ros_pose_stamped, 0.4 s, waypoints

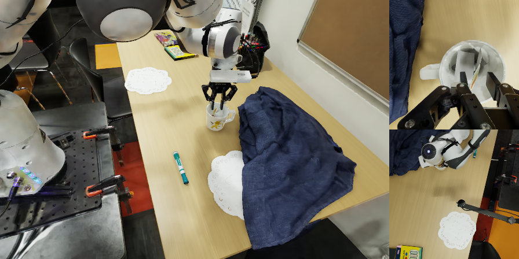R 614 99 102, -4 -16 -99, -97 26 0, 33. Camera 252 -468 650, 30 62 -72, 93 -36 8
pose: {position: {x: 0.6139, y: 0.0990, z: 0.1015}, orientation: {x: 0.606, y: -0.791, z: 0.053, w: 0.066}}
gripper: {position: 0.0332}

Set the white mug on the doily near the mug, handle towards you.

pose: {position: {x: 0.6111, y: 0.0982, z: 0.1059}, orientation: {x: 0.609, y: -0.789, z: 0.052, w: 0.069}}
gripper: {position: 0.0340}
